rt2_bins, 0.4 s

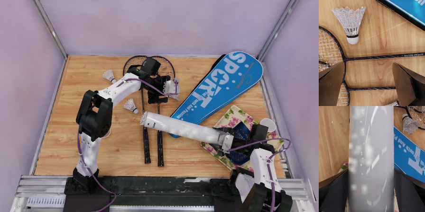R 196 -222 103, 44 84 -32, 83 -25 50, 64. L 415 8 96, 15 -58 -80, -96 12 -26, 74. Camera -162 14 982, 50 0 -86, 1 -100 1

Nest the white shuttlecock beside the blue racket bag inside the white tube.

0 128 128 128 128 128 128 129 134 110 120 126 125 129 37
